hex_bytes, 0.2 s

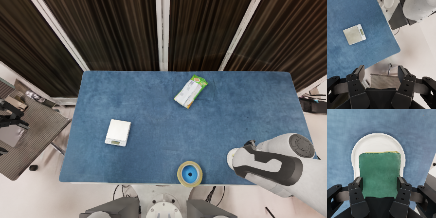R 373 805 93, 0 100 1, 18 1 -98, 55. L -367 414 98, 0 100 0, -49 0 -87, 60. Camera 846, 0 92 38, 100 0 0

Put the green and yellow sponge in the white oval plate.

7FE801804800800800D288008008008008008004A7
